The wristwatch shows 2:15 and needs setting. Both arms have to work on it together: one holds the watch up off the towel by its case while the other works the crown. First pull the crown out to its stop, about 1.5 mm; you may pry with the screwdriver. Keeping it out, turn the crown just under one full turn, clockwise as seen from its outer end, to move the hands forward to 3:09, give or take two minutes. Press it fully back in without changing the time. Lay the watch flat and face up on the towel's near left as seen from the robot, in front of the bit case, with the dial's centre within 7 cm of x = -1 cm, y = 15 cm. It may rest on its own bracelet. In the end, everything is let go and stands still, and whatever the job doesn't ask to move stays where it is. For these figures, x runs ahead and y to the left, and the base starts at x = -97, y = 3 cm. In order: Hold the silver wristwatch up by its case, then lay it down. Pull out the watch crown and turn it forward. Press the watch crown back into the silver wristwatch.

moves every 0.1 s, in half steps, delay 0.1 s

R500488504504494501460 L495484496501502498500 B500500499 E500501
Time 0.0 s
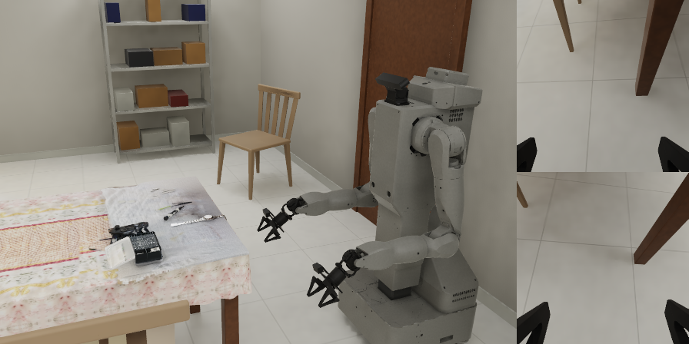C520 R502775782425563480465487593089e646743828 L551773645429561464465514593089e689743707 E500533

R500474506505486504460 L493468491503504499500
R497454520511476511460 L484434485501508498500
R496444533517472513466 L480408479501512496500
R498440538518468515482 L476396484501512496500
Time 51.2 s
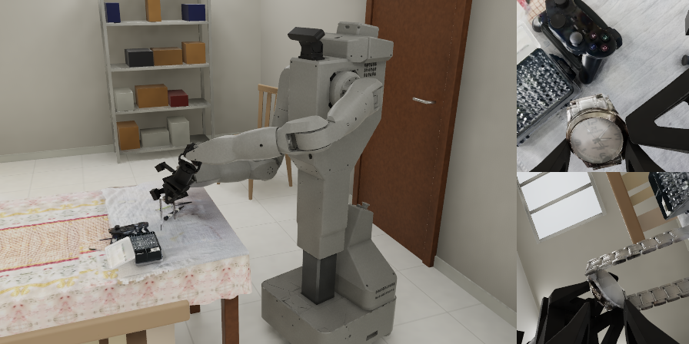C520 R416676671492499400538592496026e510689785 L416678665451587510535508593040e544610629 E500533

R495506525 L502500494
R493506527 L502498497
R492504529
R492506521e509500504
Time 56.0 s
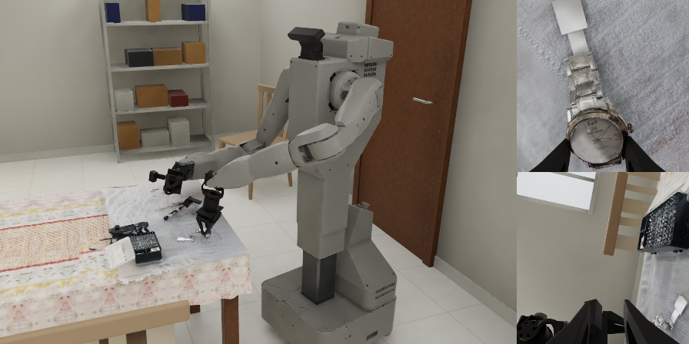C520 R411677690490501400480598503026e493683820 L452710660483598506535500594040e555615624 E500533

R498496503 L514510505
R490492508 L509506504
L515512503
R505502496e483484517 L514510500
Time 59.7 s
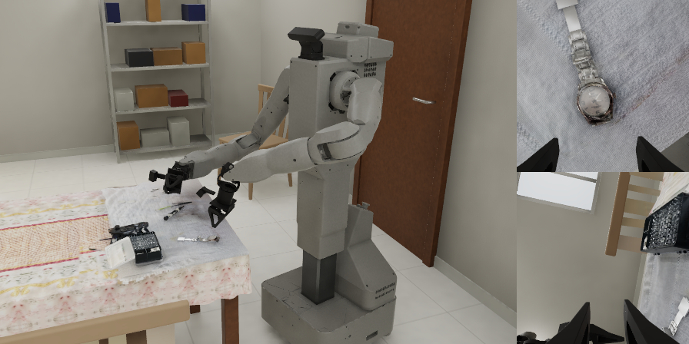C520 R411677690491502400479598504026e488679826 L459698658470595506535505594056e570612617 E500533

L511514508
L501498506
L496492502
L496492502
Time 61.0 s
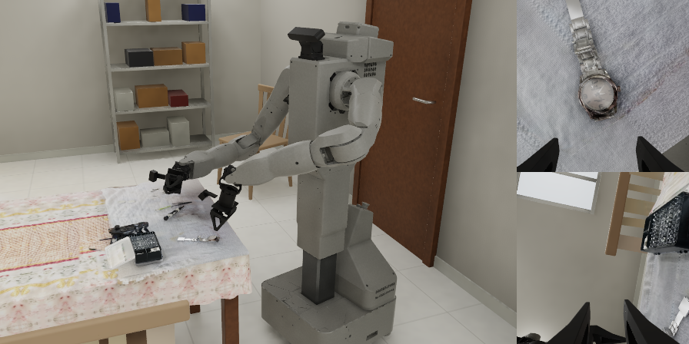C520 R411677690491502400479598503026e488679826 L462702659472596507535504594056e572614617 E500533

hold
hold
hold
hold
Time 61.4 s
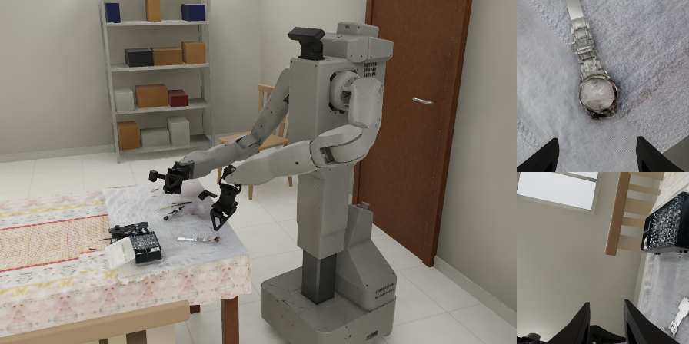C520 R411677690491502400479598503026e488679826 L462702659472596507535504594056e572614617 E500533

hold
hold
hold
hold
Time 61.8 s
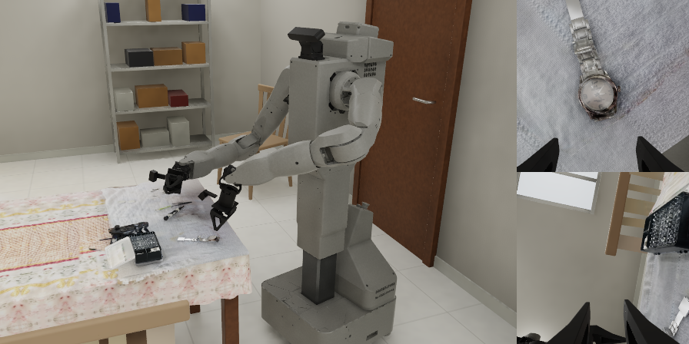C520 R411677690491502400479598503026e488679826 L462702659472596507535504594056e572614617 E500533

done
